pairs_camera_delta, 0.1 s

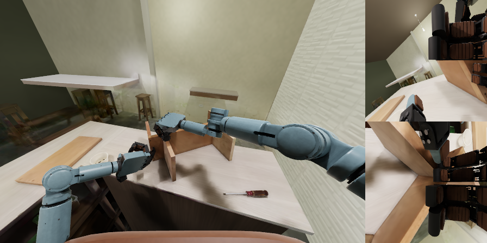R -100 87 617, -1 86 51, 53 44 -73, 0, tips -73 -89 89, -67 -95 101, -41 -92 86, -14 -82 62, 5 -92 53. L -253 155 594, -59 -49 64, 80 -23 56, 129, tips -80 53 119, -110 196 100, -85 209 95, -12 82 59, 8 91 53. Base. Camera 561, 0 -86 -50

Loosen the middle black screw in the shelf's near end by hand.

R: thumb thumb_x=+0 thumb_y=+0 thumb_z=+1 index index_x=+0 index_y=-1 index_z=+1 middle middle_x=+0 middle_y=+0 middle_z=+0 ring ring_x=+0 ring_y=+0 ring_z=-1 little little_x=+0 little_y=+0 little_z=-1 | L: position x=-1 y=-1 z=+1 rotation rx=-0.1 ry=-0.1 rz=+0.0 grip=+1 thumb thumb_x=+0 thumb_y=+1 thumb_z=+0 index index_x=+0 index_y=-1 index_z=+0 middle middle_x=+0 middle_y=+1 middle_z=+0 ring ring_x=+0 ring_y=+0 ring_z=+1 little little_x=+0 little_y=+0 little_z=+0 | base forward=+0 left=+0 turn_left=+0.0
